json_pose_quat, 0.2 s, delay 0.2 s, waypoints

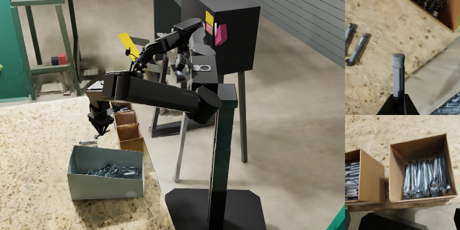R 475 -296 190, 59 37 -72, 24 -93 -29, 99. L 551 185 165, 6 -5 -100, -77 63 -7, 9. Base. Camera 196 1556 1203, 3 -83 -56, -100 -3 0
{"right": {"position": [0.475, -0.296, 0.190], "rotation": [0.179, -0.924, -0.064, -0.331], "gripper": 0.099}, "left": {"position": [0.551, 0.185, 0.165], "rotation": [0.015, -0.426, 0.904, -0.033], "gripper": 0.009}, "base": [0.000, 0.000, 0.000]}

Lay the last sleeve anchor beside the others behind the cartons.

{"right": {"position": [0.475, -0.297, 0.190], "rotation": [0.172, -0.926, -0.062, -0.332]}, "left": {"position": [0.569, 0.164, 0.167], "rotation": [0.013, -0.380, 0.924, -0.034], "gripper": 0.000}, "base": [0.000, 0.000, 0.001]}
